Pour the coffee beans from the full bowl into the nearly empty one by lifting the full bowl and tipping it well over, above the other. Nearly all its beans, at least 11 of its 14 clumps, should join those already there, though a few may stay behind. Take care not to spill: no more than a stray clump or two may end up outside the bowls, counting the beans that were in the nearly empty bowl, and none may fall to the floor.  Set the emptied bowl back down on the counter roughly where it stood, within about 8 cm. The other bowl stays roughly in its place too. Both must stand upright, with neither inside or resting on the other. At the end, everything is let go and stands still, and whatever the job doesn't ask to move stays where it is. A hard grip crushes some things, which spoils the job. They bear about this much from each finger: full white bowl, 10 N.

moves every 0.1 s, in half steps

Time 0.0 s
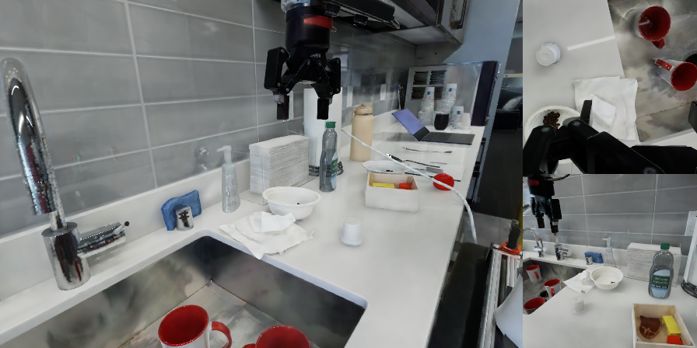C519 R517520367496600492420491441087e613425302

R512502515502502499460
R523504533501502498460
R552510569503506495460
R577516601506508492460
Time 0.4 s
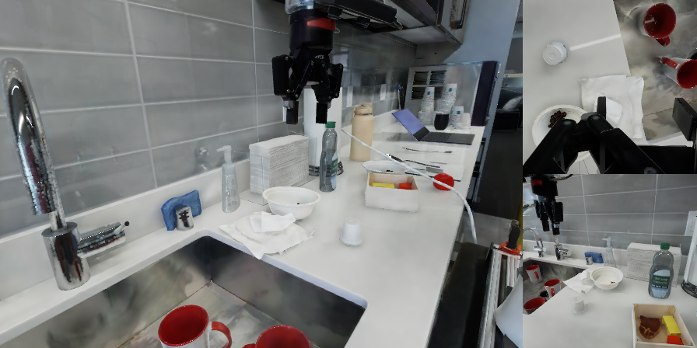C519 R521521371496600492418493443058e613425302

R597522629508510490469
R604526642507510488479
R605528650509510487489
R602528655509510487500
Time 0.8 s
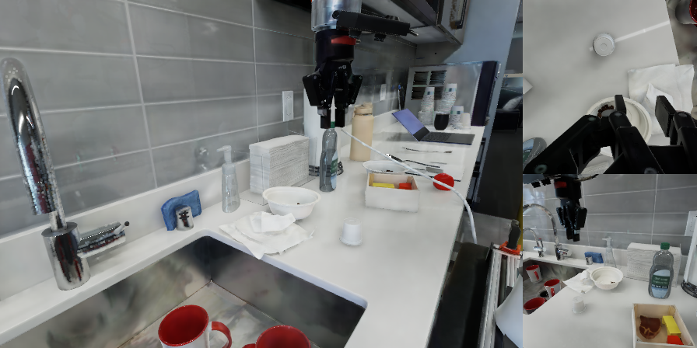C519 R537525391502600495414499449032e609424305

R598530658509510487500
R597530660509510487500
R597534660509510487500
R597536662510510485500
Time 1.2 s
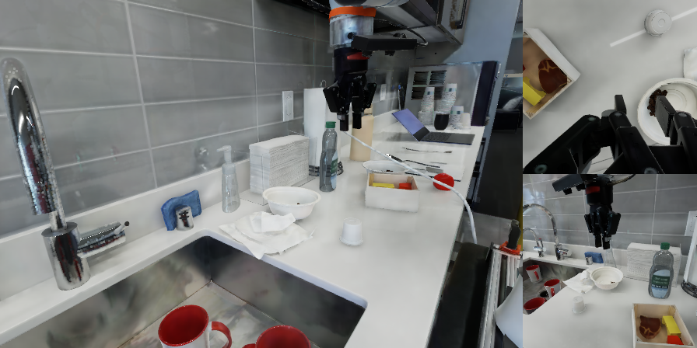C519 R553530412507600499411506455032e603422314

R596540665510510485500
R596544665510510485500
R594548665508512485500
R595552667508512483500
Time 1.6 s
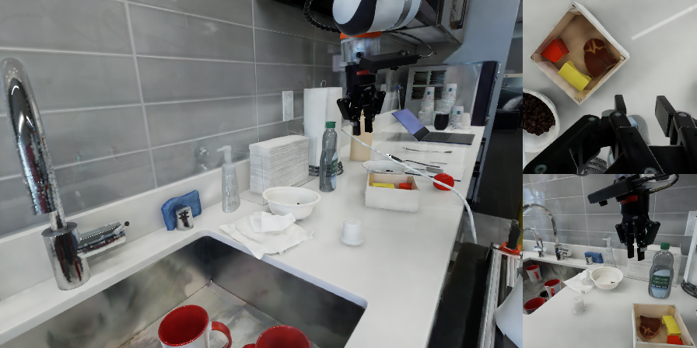C519 R568536433513599503408513463032e596423328

R591560668508510483500
R589568669510510483500
R584582666508508483500
R580592665508508485500
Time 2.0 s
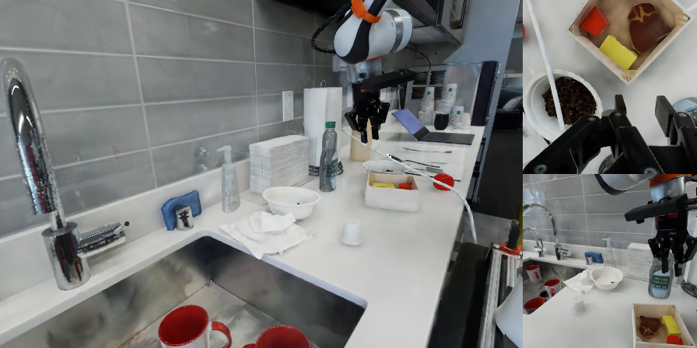C519 R581546454520598505407520470032e588428346

R563604651507504488500
R547614636506502490500
R524602605502500493500
R507586579
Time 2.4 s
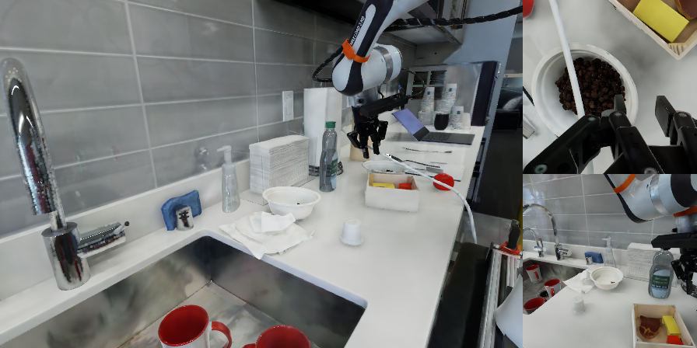C519 R589563470526596506407526473032e583438364

R496550553
R491520538
R493498527503500505500
R493490520503500505500
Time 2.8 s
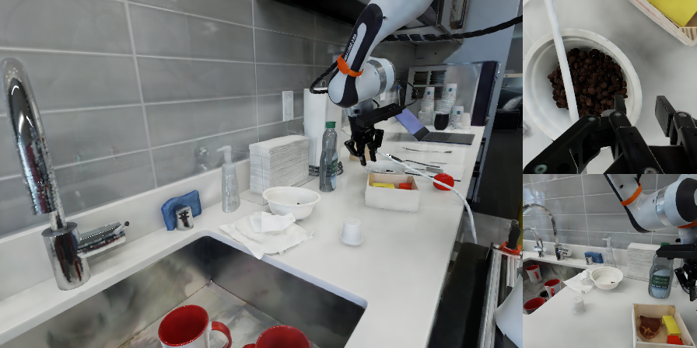C519 R589568473527596505408528473032e580443369

R494490516503500505500
R495494512
R498496509
R500498506
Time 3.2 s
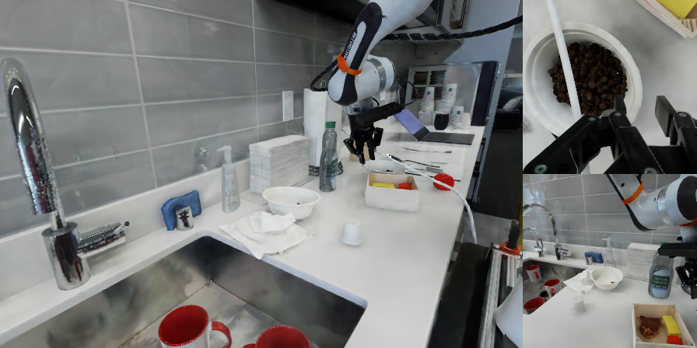C519 R588567475526596507407526473032e581443370

hold
hold
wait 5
R500508500502498493500
R499516502504498484500
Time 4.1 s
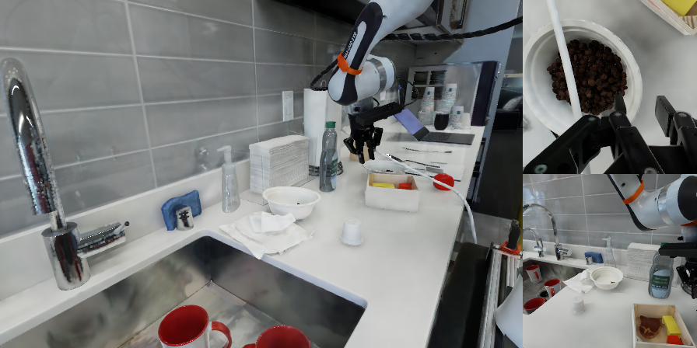C519 R588567476525597507407526473032e580443370

R509536504506498476490
R520554505510498468490
R527566509509500473493
R533570508507502480500
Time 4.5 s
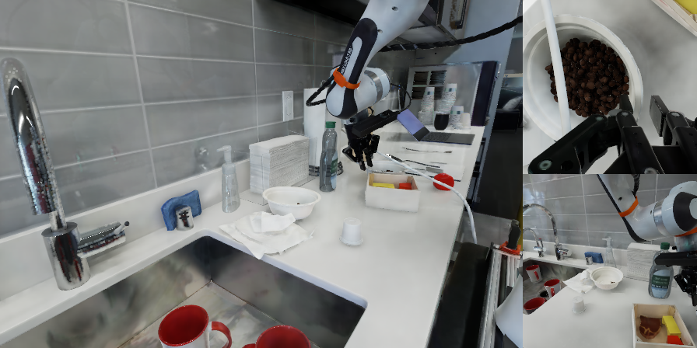C519 R589575476534594510411535471022e577446372

R533556508507502486500
R532540512505504488500
R523518510506502490500
R515504510506502492500
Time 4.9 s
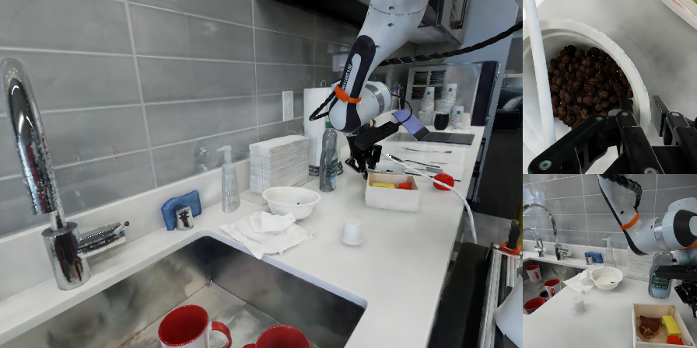C519 R592582476536593510412537471022e575450376

R511496510506502492500
R508494508504502493500
R510494508504504493500
R510494508504504493500
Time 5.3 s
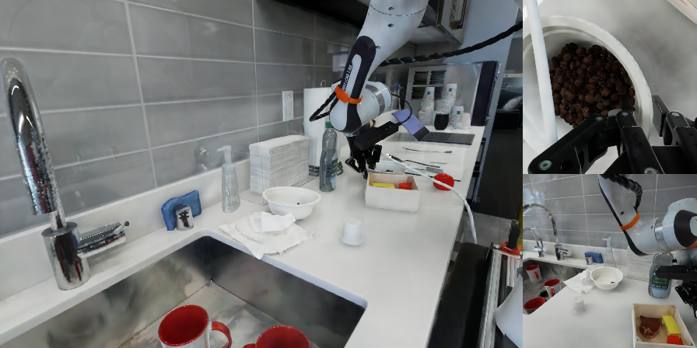C519 R592582477536593511412538472022e575451376

R507496504504502493500
R505498503
hold
hold
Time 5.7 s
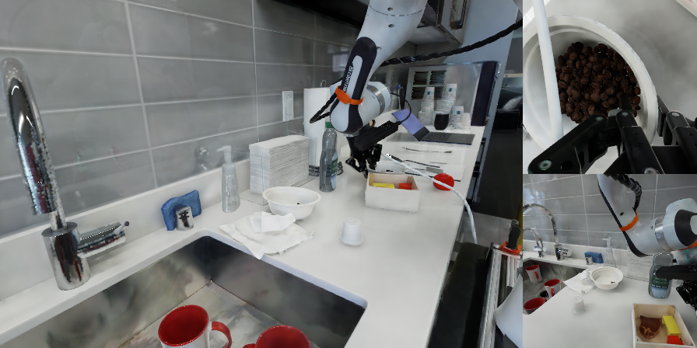C519 R593581477539591512413541473022e574451376

hold
hold
hold
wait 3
R500500500498500501485
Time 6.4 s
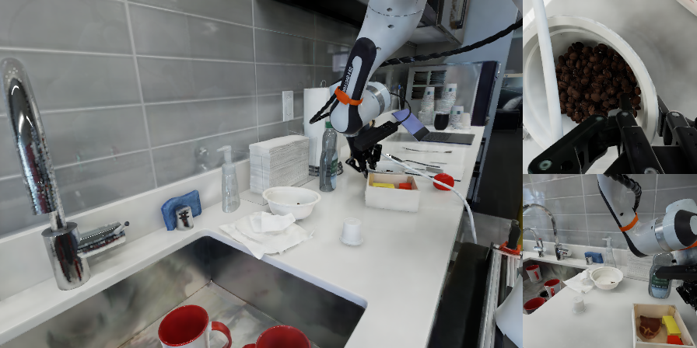C519 R593581477539591512413541473021e574451376

R499500498498500501485
R499500498498500501488
hold
hold
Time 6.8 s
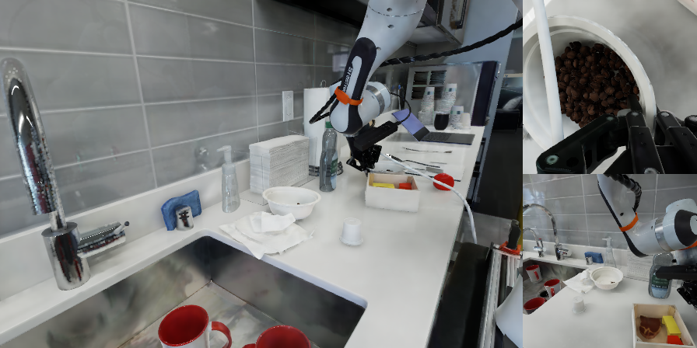C519 R593581477539591512413541473008e574451376

hold
hold
hold
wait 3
R494498502499500504500
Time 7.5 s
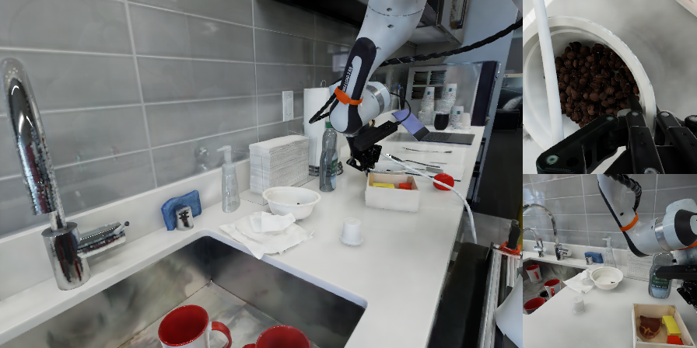C519 R593581477540591512413541473008e574451376

R488494503498498509500
R477484506494496516500
R467474507492494525500
R459464503490490532500
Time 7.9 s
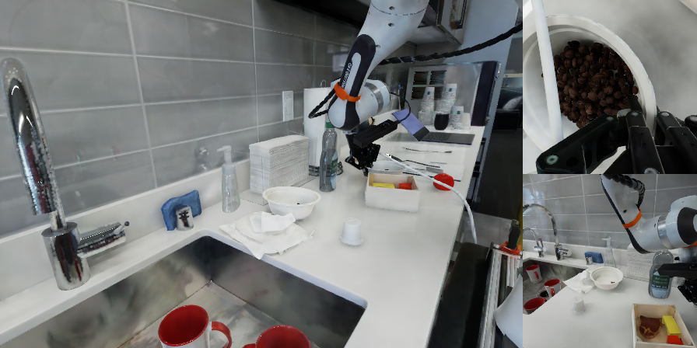C519 R591580479534594510411535471008e577450376

R456456497488486534500
R455452487489484536500
R456452481489482536500
R458450474488480534500
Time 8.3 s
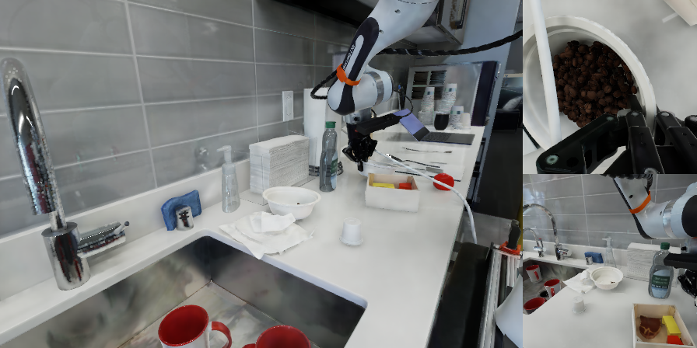C519 R585575479517598506409518462008e583447375

R460448467488480532500
R461446463489478528500
R464446458492478523500
R468452459494482516500
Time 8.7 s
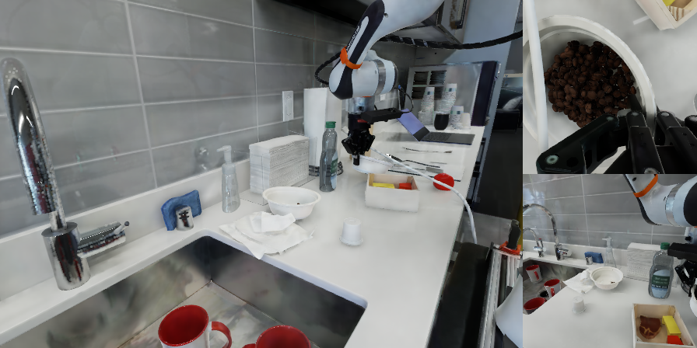C519 R580569476504600501412504452008e588444373

R475460459497486511500
R484472465498492507500
R492482471500496506500
R498488476
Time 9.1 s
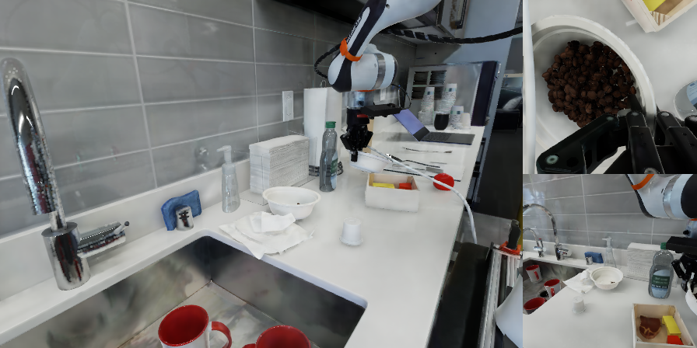C519 R577566474502600500414502448008e588442371

R498490478
R499490480
R499488482
R498488484
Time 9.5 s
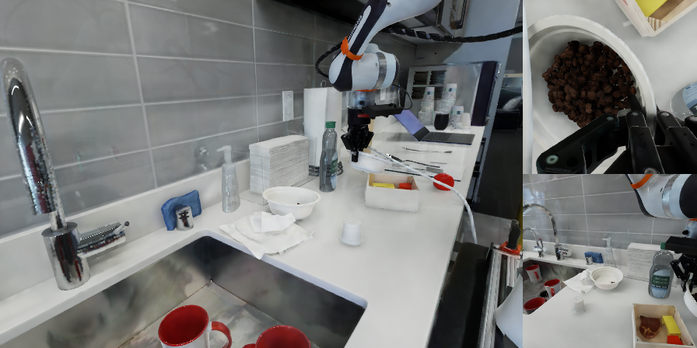C519 R577566472501600499415500448008e588441370

R499490490
R499496496
hold
R500504506
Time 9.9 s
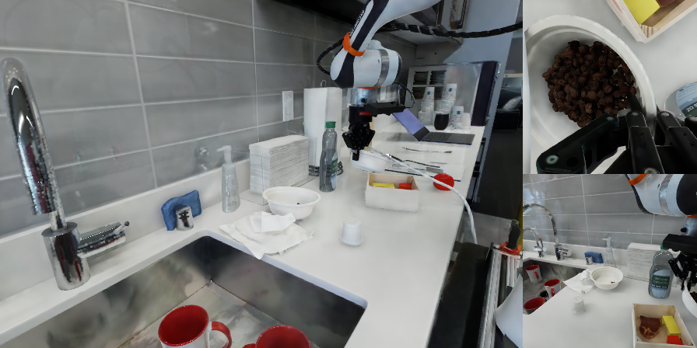C519 R577564470500600499415499448008e589440368

R500506506
R500504506
R500504506
R500504506
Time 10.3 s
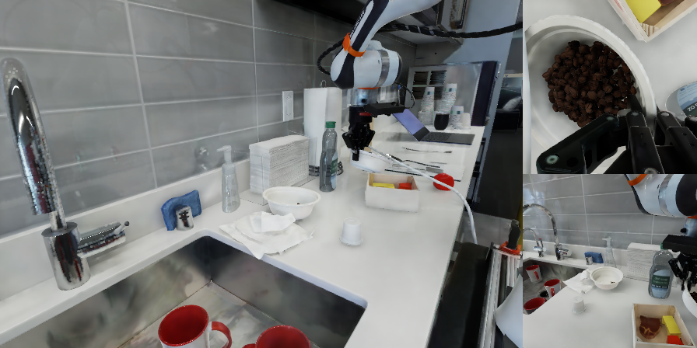C519 R577564470500600500414500448008e589440368

R499504504
R501504504
R501504504
R497506505497496503500
R495508503494490508500
R487504499491486513500
R484498496487482514500
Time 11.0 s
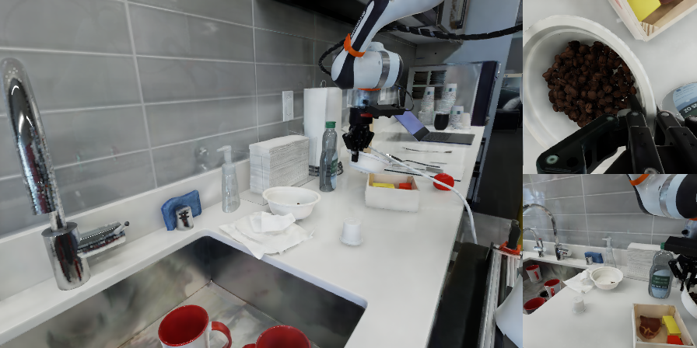C519 R576565470496600499417497445008e590440368

R478478481487484512500
R473462470488484509500
R475448459491488505500
R477436446494492502500
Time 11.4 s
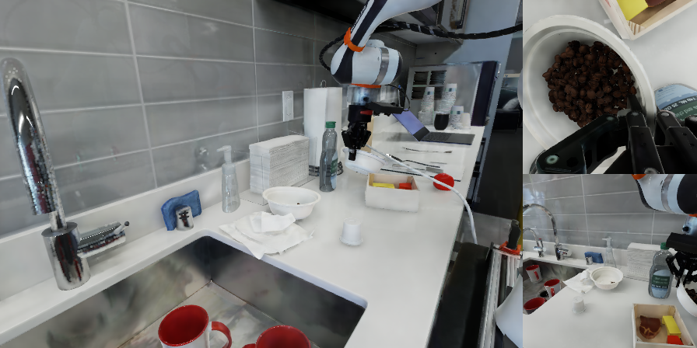C519 R573563468491599495422490439008e591439367

R488428431498496499500
R496426416500498494500
R501424390503502489500
R502422369506504484500
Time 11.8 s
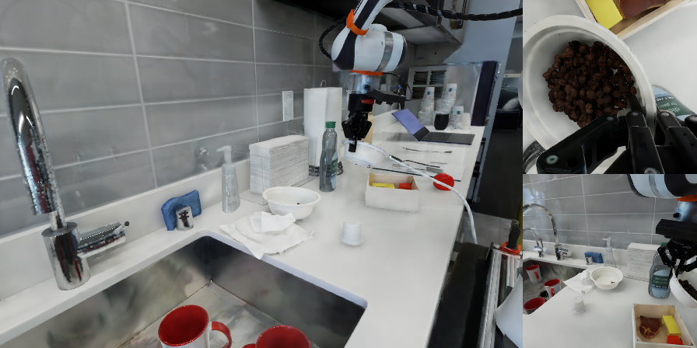C519 R571554460491600496423491437008e591433357

R486430346509510479500
R471438332512514476500
R444450331513514478500
R425460336514514482500
